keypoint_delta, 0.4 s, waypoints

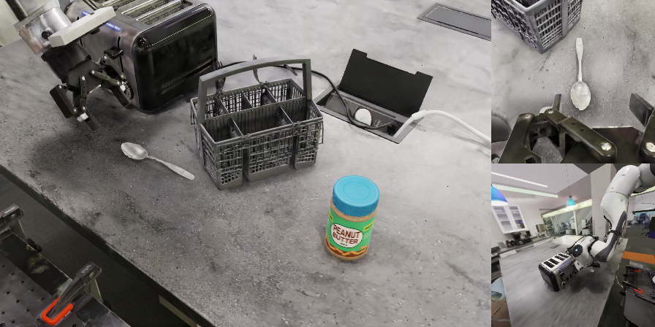R -255 606 824, 56 76 -32, -48 -2 -88, 88. Camera 699, 0 66 75, 100 0 0

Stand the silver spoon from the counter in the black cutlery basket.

R503503503501499503502502503
